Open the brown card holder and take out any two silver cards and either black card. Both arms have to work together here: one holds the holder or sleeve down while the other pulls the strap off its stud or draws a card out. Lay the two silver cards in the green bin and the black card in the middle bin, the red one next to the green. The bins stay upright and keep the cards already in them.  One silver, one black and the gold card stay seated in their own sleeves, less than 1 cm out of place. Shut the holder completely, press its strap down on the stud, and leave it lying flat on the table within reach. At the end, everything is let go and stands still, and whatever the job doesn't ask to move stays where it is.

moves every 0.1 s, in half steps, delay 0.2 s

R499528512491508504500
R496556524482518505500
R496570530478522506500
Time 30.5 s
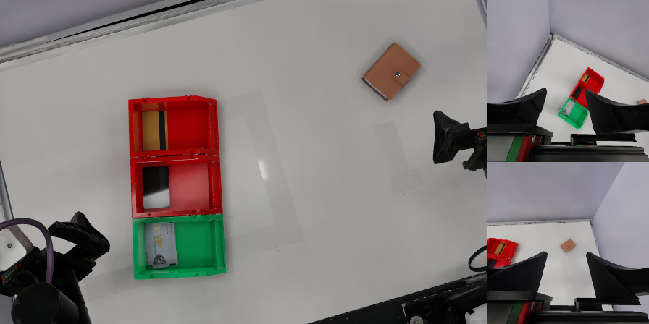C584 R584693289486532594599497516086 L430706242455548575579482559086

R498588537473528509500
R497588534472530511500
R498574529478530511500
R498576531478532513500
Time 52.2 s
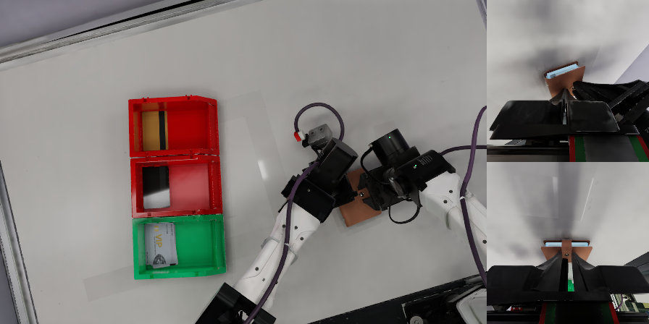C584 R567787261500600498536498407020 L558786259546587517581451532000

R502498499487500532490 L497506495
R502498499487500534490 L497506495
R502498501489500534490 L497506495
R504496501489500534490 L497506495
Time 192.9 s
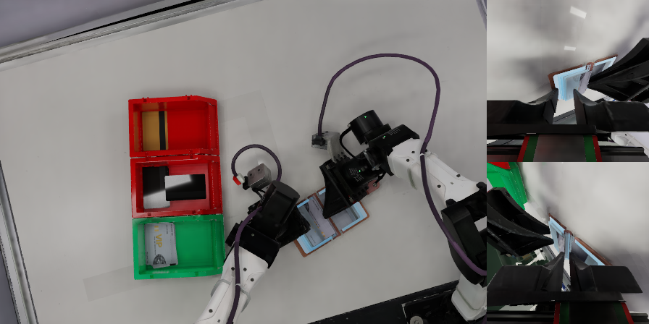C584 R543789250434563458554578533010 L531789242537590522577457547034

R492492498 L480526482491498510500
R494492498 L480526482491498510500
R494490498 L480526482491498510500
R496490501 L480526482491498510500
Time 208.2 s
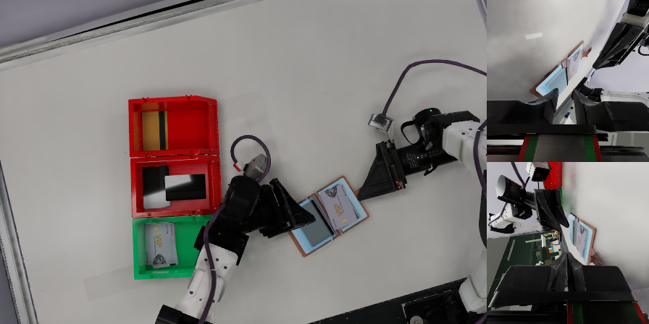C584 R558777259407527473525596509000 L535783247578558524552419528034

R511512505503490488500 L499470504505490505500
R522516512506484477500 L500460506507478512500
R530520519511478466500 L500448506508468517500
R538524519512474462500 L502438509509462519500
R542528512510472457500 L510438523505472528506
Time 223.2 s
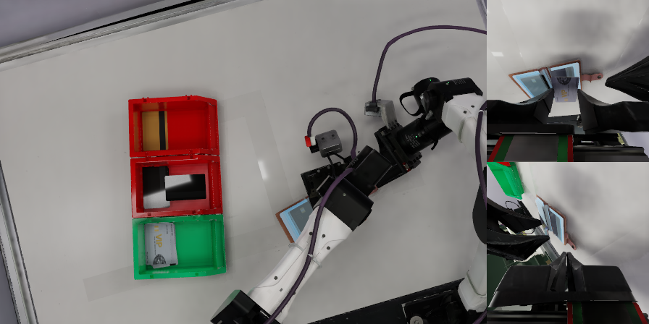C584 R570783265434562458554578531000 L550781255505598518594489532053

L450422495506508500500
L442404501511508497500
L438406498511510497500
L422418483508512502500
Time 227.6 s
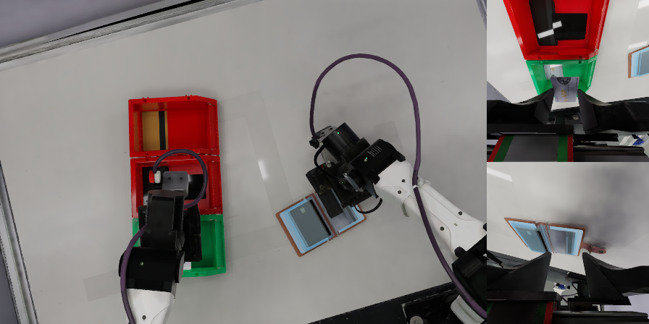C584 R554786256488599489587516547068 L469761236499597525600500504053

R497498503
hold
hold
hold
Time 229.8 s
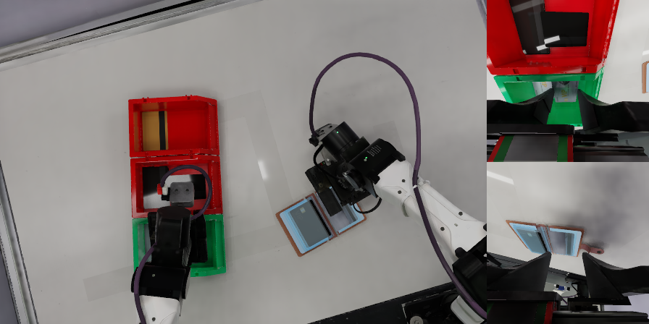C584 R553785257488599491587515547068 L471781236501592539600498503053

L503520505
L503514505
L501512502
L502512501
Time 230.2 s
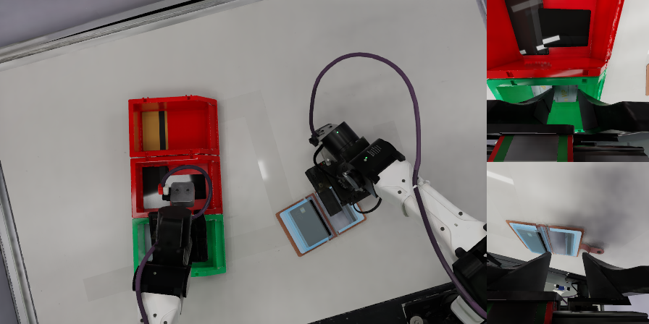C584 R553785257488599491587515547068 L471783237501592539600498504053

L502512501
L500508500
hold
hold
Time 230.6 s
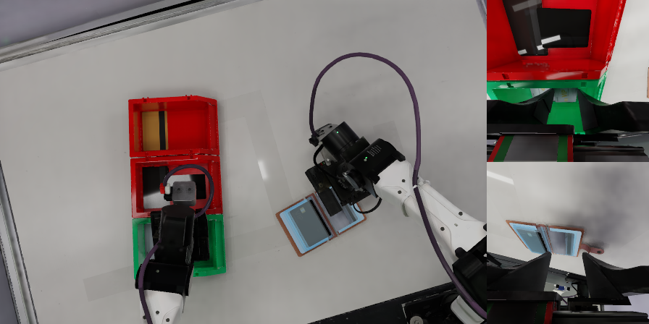C584 R553785257488599491587515547068 L472785237499592538600499504053

hold
hold
hold
L500498500500500500514
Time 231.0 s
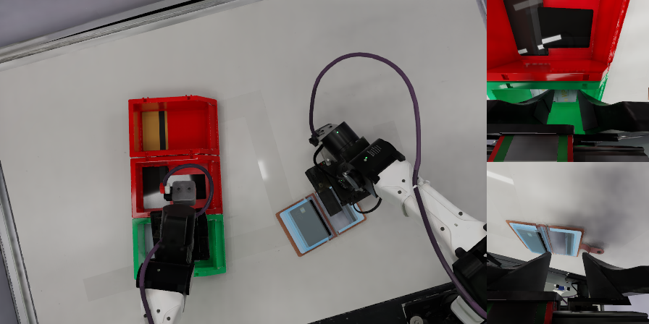C584 R553785257488599491587515547068 L471785237498593538600500505053

L500498500500500500511
L500498500500500500509
hold
hold
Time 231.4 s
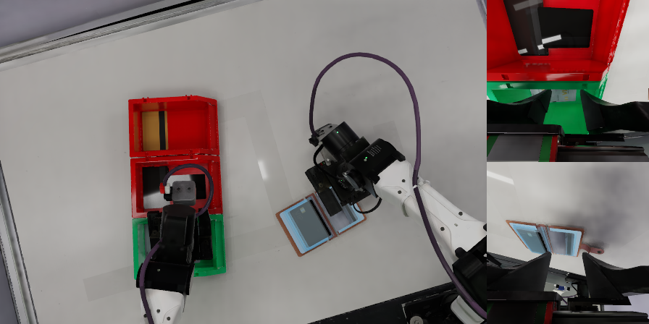C584 R553785257488599491587515547068 L471785237498593538600500505065

hold
L502460499
L505420497
L506382500
L508354502
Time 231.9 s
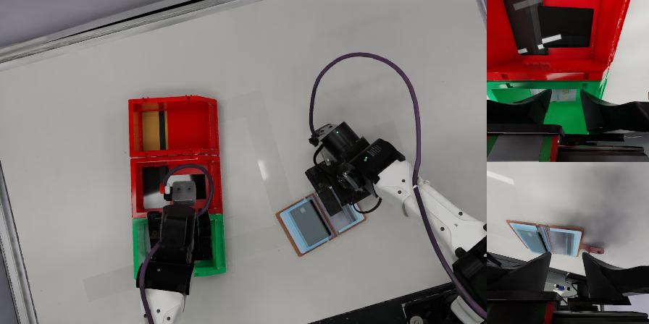C584 R553785257488599491587515547068 L471784236498593537600500505065

L540370496496494491488
L573402483484486483488
L594444476475482479481
L600474473471480478489
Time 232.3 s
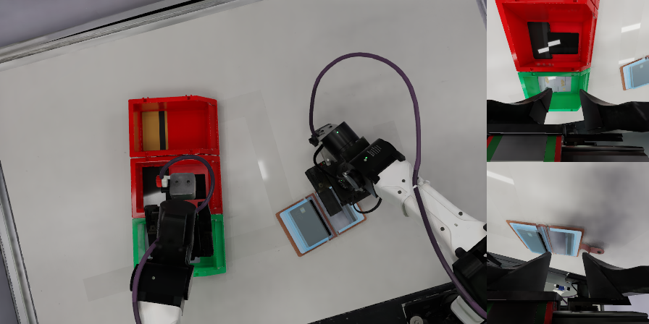C584 R553785257488599491587515547068 L475764241500591542600497506058

L588492474471478478492
L586506480475478479488
L589510487478478475489
L589516493482480476492
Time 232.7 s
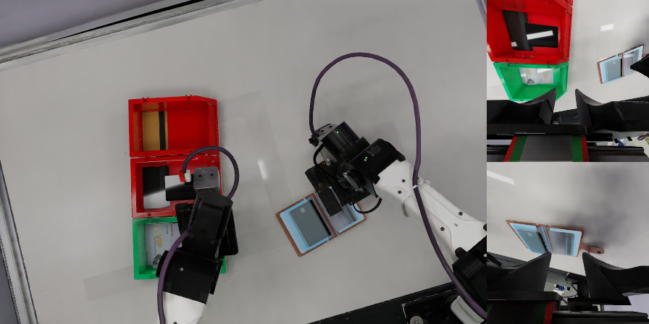C584 R553785257488599491587515547068 L489759240505594534599490513041

L588528495482480474489
L587536499484478475489
L583538506486480474492
L582548510489480472489
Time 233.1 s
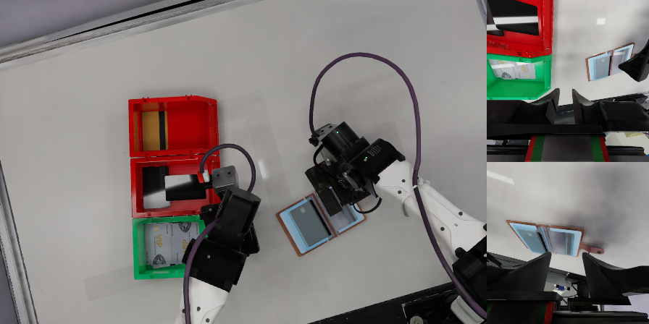C584 R553785257488599491587515547068 L501764238510596525596484523026

L578554509489480472489
L571558505488482474492
L555544503489486478500
L546538504491488481489
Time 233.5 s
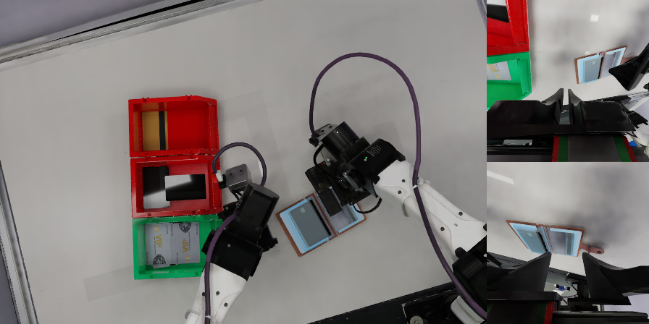C584 R553785257488599491587515547068 L512772238517596521592477533011

L540530505493490481489
L537530502494492484495
L534532497492494485500
L530528496493496486500
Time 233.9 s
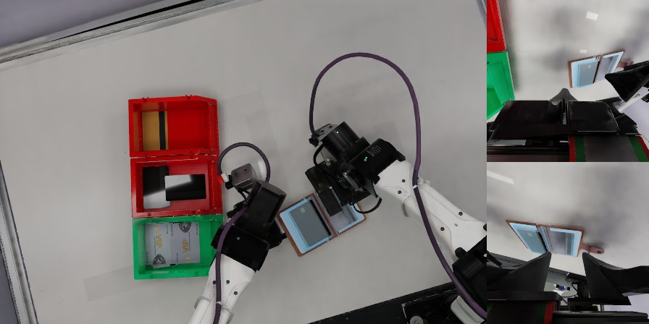C584 R553785257488599491587515547068 L517778239522596520587472540000

L528522495493496488500
L524520494495498488500
L524518496494498490500
L522520494494498490500
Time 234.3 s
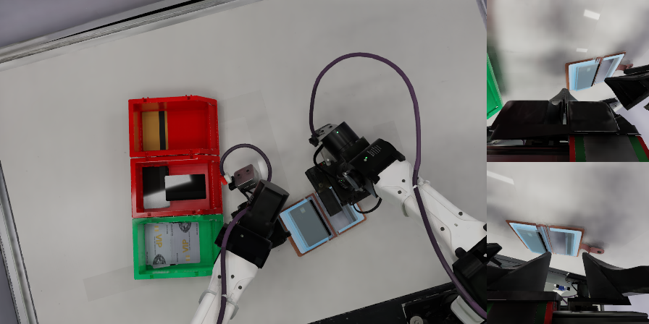C584 R553785257488599491587515547068 L520782240525595519585470543000

L521518493492498492500
L515514492494500492500
L512508493494500492500
L510506492495502495500
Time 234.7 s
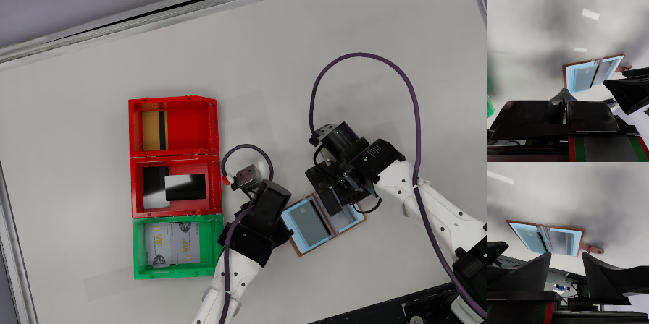C584 R553785257488599491587515547068 L522784240526595518584468545000

L508504492495502495500
L506504491495502495500
L506504491495502497500
L504504493
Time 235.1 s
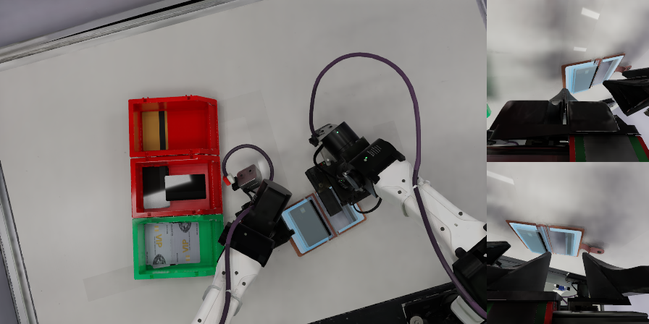C584 R553785257488599491587515547068 L523784240528594518583467545000

L501504496
hold
hold
hold
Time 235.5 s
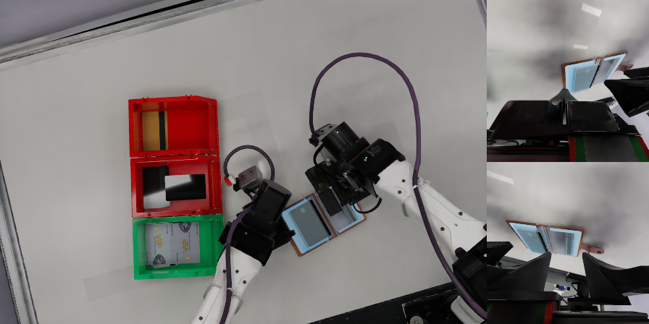C584 R553785257488599491587515547068 L524785239529594516583467545000

hold
R493506494 L505510503
R488512491 L509520505
R485516488 L513526506
R488516491 L512520508
R493520496 L509514511
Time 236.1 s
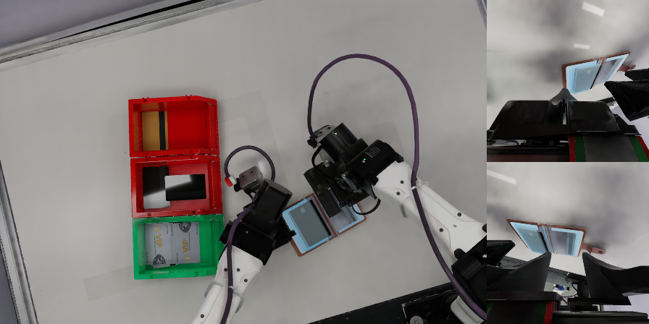C584 R552785256488599491586515548068 L524787238529595514583468545000

R499524498 L505512512507498498500
R501526498 L504514509
R501530496 L502520507
R504534493 L502522507
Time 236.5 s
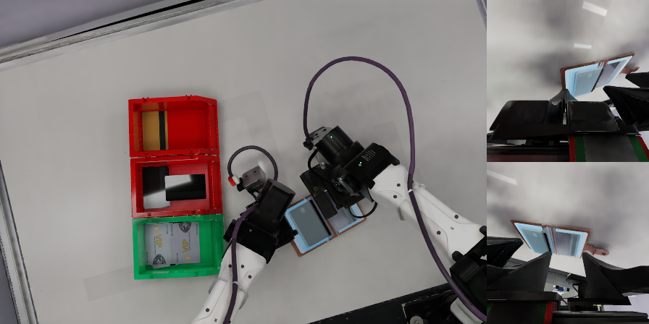C584 R551786256487599492586515549068 L525789239529595515583467545000

R505536491 L502522507
R506536491 L502518507
R506532491 L502516507
R506530491495502497500 L502516507
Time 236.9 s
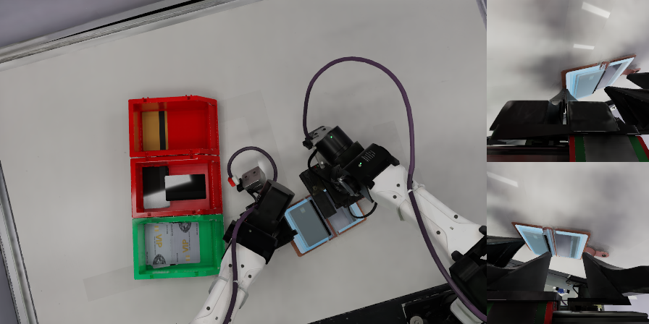C584 R550786256486599493586516549068 L525790239529594515583467545000

R507530489495502497500 L502516507
R508530488495502497500 L502516507
R509530488495502497500 L502516507
R509526490495502497500 L502516507
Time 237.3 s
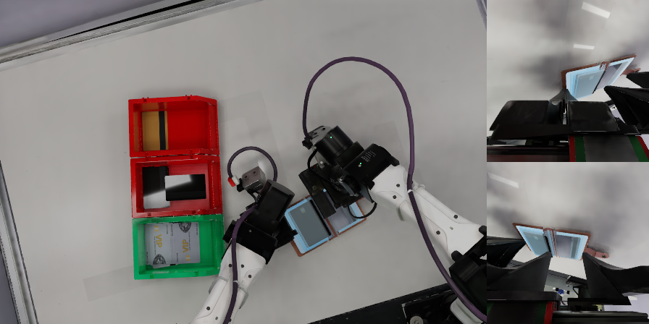C584 R550787256486599493586516549068 L525790239529594515583467545000

R503518497 L502516507
R500510500 L502516507
L502516507
L502516507
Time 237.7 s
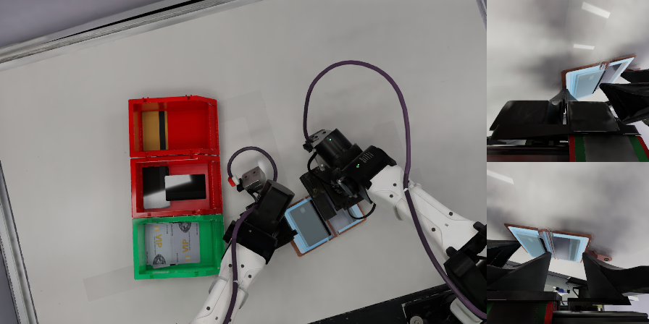C584 R551790255487599491586516548068 L525790239530594515583467545000

L502516507
L502516507
R497500497498500501500 L502516507
R490500497495500505500 L500516506
R487498494494500507500 L500516506
R483498493494500507500 L502516507
R480498490494500509500 L502516507
R478498490494500509500 L502516507
R478490490494500509500 L502516507
R480484490494498509500 L502516507
R479476492494498509500 L502516507
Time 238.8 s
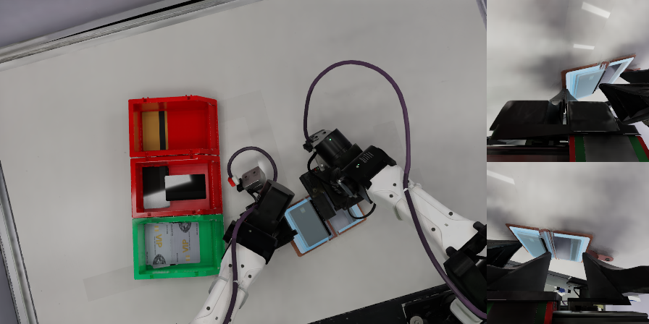C584 R550790254486599490587517547068 L525790239530594515583467545000

R479470494495498509500 L502516507
R479460494490498520500 L502516507
R477448494485498531500 L502516507
R473442491482498537500 L502516507
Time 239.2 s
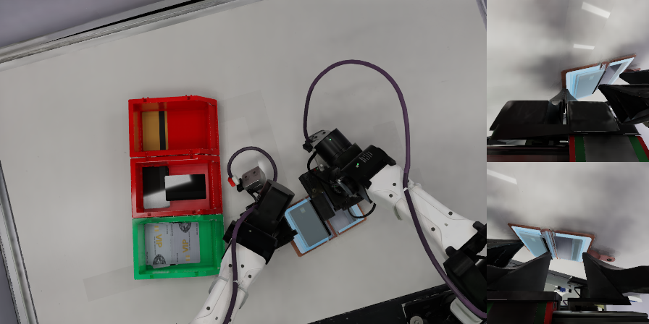C584 R550789254486598489587518546068 L525790239530594515583467545000

R468436487481496538500 L502516507
R469434485484494537500 L502516507
R472432488488492536500 L502516507
R475438493492492531500 L500516506
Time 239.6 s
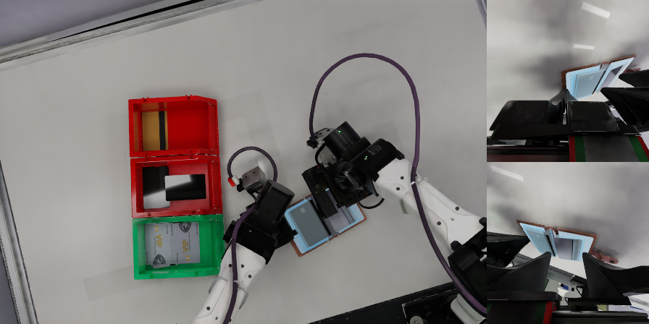C584 R549788253476595482586530542069 L525790239530594515583467545000

R475440493495492526500 L502516507
R475444493498492522500 L502516507
R475446493501494521500 L502516507
R475448493501494521500 L502516507
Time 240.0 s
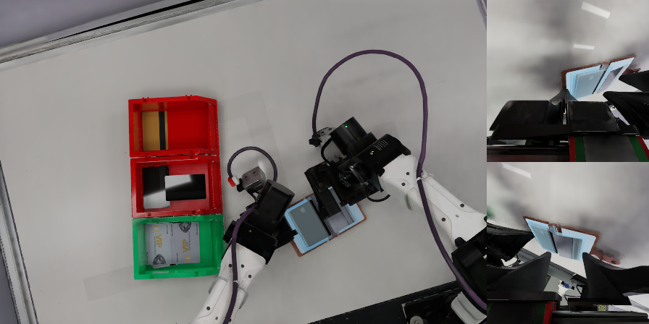C584 R549786253471593478584536541069 L525790239530594515583467545000

R474448495501496519500 L500516506
R476452496499496518500 L500516506
R478468496498496516500 L502516507
R484488500499498510500 L502516507
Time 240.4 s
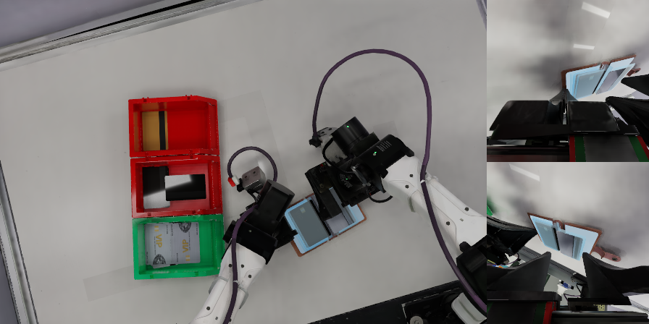C584 R548782253468592478582539542069 L525790239530594515583467545000

R491504502 L502516507
R495508503 L502516507
R495508503 L500516506
R495510503 L502516507
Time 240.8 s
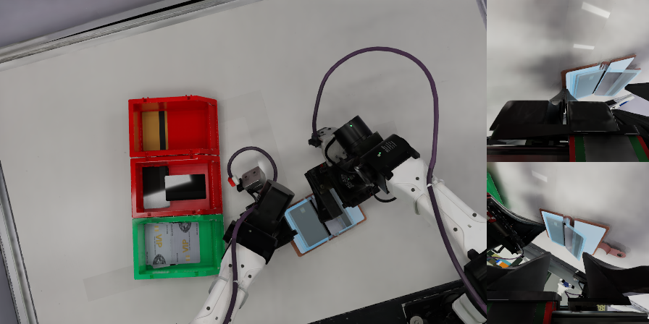C584 R546778252464590476580543542069 L525790239530594515583467545000

R495508503 L502516507
R495508503 L500516506
R495508503 L502516507
R495508503 L502516507
R495508503 L502516507
R495508503 L500516506
R497504503494500513500 L500516506
R497502503487500525500 L502516507
R492496500482498535495 L502516507
R486488496479498540495 L500516506
R478484490482496537488 L500516506
R469480485485496533491 L502516507
R458484478486494529486 L502516507
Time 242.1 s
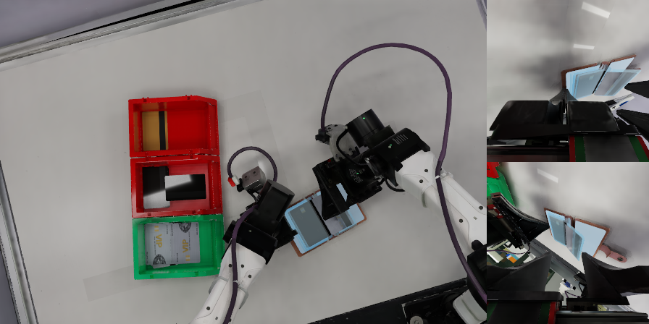C584 R547778253453584472575555537064 L525790239530594515583467545000

R450488472486494529491 L502516507
R439494465489494526483 L502516507
R428500460489494524488 L500516506
R457518461491498504480 L502516507
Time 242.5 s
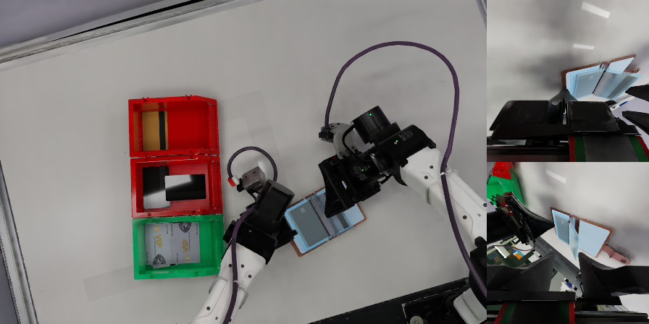C584 R541775252441575468565567537046 L525790239530594515583467545000

R477528471489506493487 L500516506
R486540474491506489481 L500516506
R501548482492506483489 L500516506
R529538502492508483490 L498498506504500499500
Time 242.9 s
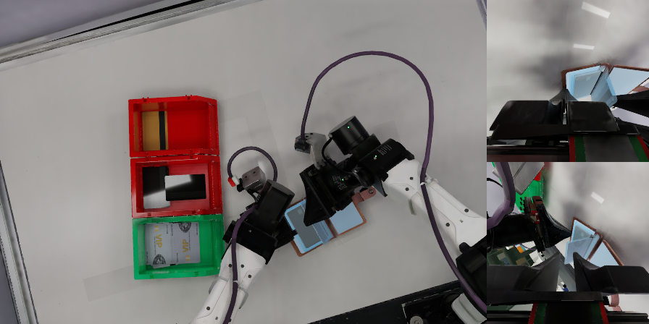C584 R532776247436569465557573538026 L525790239530594515583467545000

R550526514492508485500 L497480503505500495500
R566518518489508487500 L495462503506500493500
R575516520489506489500 L491446502508498492500
R580522518487504488500 L494448500506500491500
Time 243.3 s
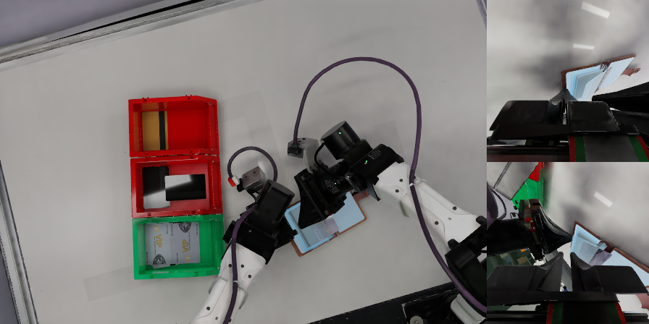C584 R530778246434566464555575537015 L526790239530594515583466545000

R578524509487500488500 L495450503506500493500
R566520499487500486500 L495460505505498495500
R561516496489498487495 L495468505503498495514
R555512496489498487495 L498470508506498493514
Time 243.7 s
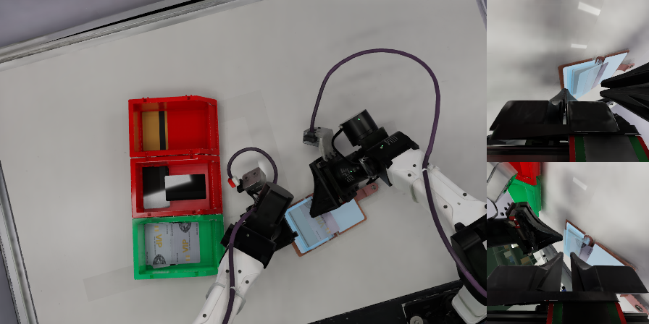C584 R536780251431563464553578534015 L526787238532593517582464544000

R555514496489500487500 L500468508506498491513
R552516498487500486500 L501468511506498491500
R549512497490500485500 L501468513508498492500
R541508493490500485500 L506466516511498491514
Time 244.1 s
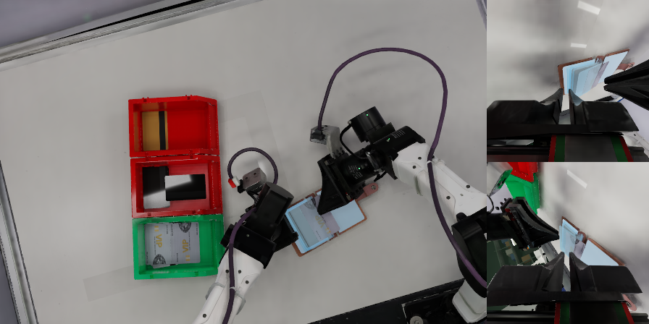C584 R540781253429560463550580533009 L526787238533593516582463544014

R538504492490500483500 L509464519511498489514
R533502492490500483500 L511464520511498489511
R535502493491502481500 L508466517509498488500
R533502494491502481500 L507466514509498490500
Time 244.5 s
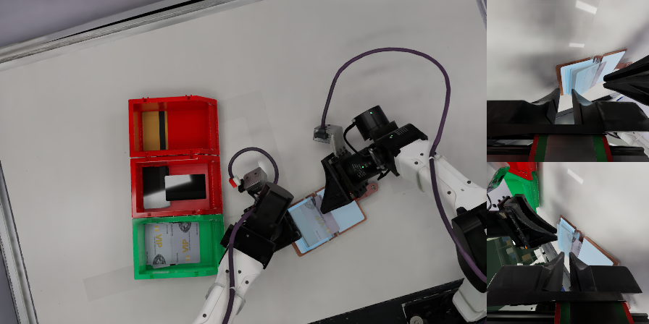C584 R541782252429559462549580533009 L528787239535592517581461544028

R533502494491502481500 L503468511508498492500
R531504494493502481500 L501468511508498494500
R527506491492500483500 L501468513508498494500
R522508487493500486500 L501468513508498494500
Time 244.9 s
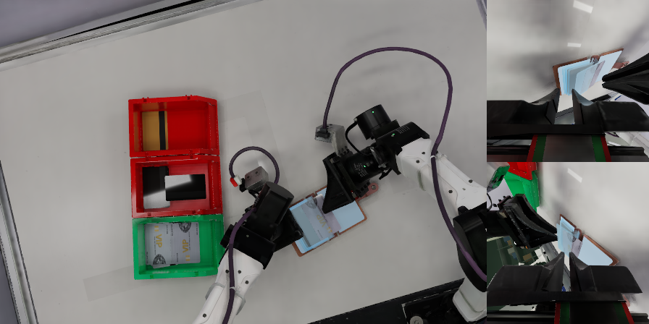C584 R542782253429559462550580532009 L528787239537591518580459544028

R516504488493498488500 L501470511508498494500
R509502490496500493500 L499478510505498495500
R503500495 L497490505
L496502501
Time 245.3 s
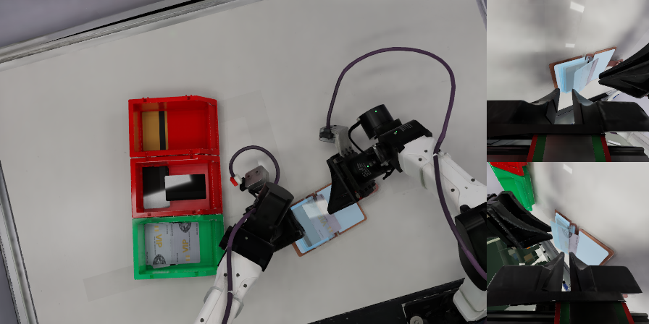C584 R545782252433563461555578530009 L529784240539590521579456543028

L496508499
L499506498
L499506496
L499506498
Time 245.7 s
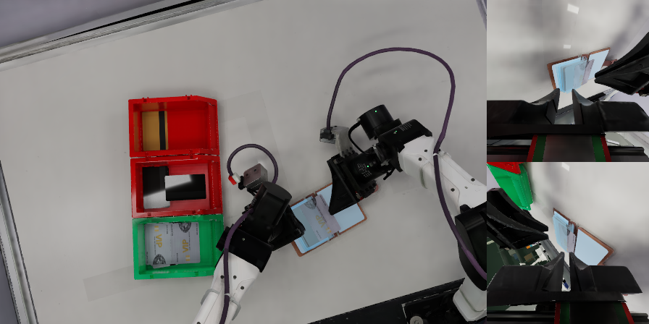C584 R546783252434563460556577530009 L529782241540589522578455543028

L499506498
L499506498
L499506498
L499506498
L499506498
R506502502497500505500 L499512498
R514504504495500511500 L498520499501500498500
R519508507492500514500 L498526499
R523510506489500518500 L499530502503500495500
R516512500490498516500 L502528507503500495500
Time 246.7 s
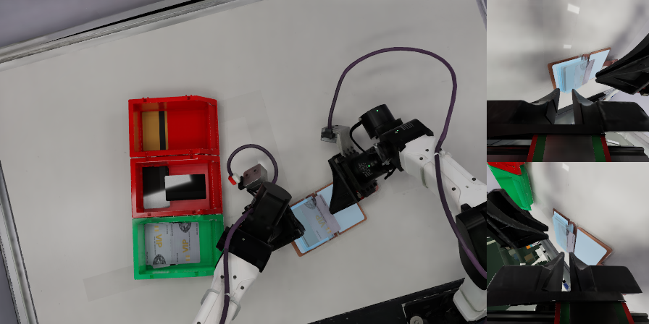C584 R547783253432562461555578529009 L528784240540589521578455543028

R507506496491496516500 L506524510505500495500
R499502496493496517500 L507522512505500495500
R497502497493496517500 L506522510
R496502499492498514500 L504518509
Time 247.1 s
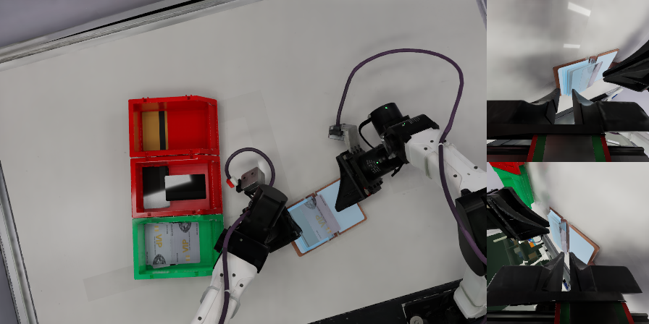C584 R549785253429557459551582526009 L528787240540589521578454543028

R498502501492498512500 L504520507
R495500503494500513500 L504526507
R497496505496500514500 L502526507
R496494507497500512500 L501526504
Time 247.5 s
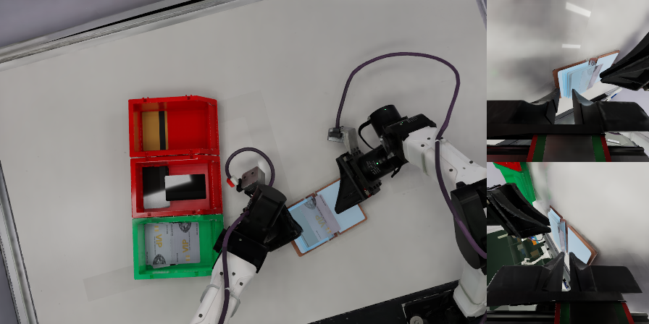C584 R549787252427553456548585523009 L528788241543588522577452543028

R497494505499500510500 L499526504
R497494505498498508500 L498526501
R497494505498498506500 L498526501
R497496505 L498526501
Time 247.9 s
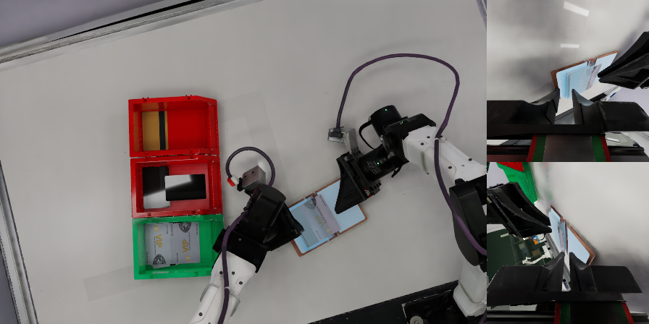C584 R549787252426551456546586523009 L529788241544587523576451542028

R499496504 L498524501
L496524501500500506500
L496524501500500506500
L496524501500500506500
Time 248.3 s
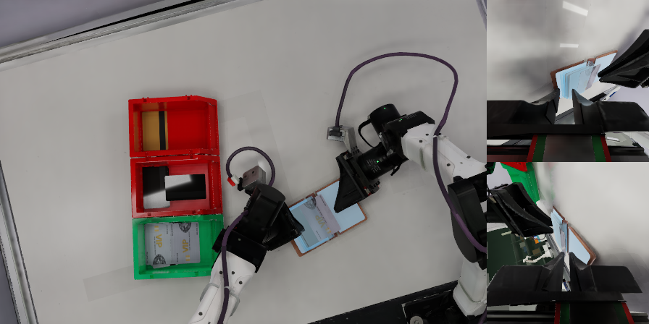C584 R548786253425549455543587523009 L529788241545586523576450542028

L496524499500498506500
L496524499500498506500
L496524499500498506500
L494524500500498508500
R491504494502502501500 L494524500500498508500
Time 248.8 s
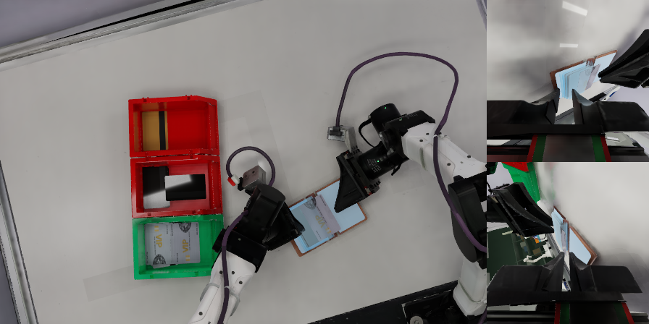C584 R549786253425549455543587522009 L529788241545586523576449542028

R487506488500504500500 L494524500500498508500
R481506485 L491522502500498508500
R485504486 L491522502500498508500
R481498487 L491522502500498508500
R478496488 L491522502500498508500
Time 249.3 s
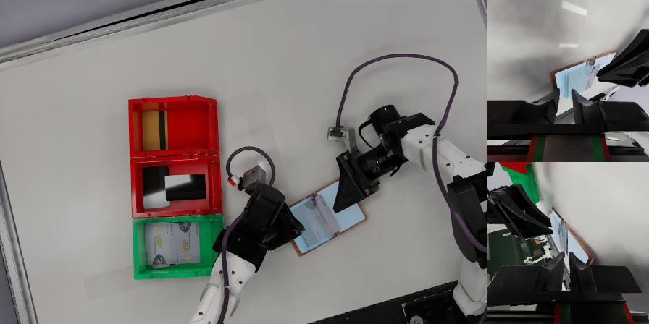C584 R548787253424549456544587521009 L529788241545586523575449542028

R483494487 L491522502498498508500
R481494487 L492522500498498508500
R481494485 L494522500498498508500
R483494487 L494522500498498508500
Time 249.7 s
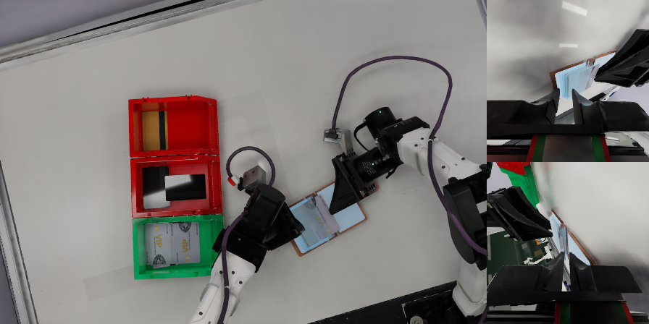C584 R546788252424548456544588520009 L529788241545586523575449542028

R487494488506500502500 L494522500500498508500
R490494491506500500500 L492522500500498508500
R494494492506500500500 L492522500500498508500
R493494494506500500500 L492522500500498508500
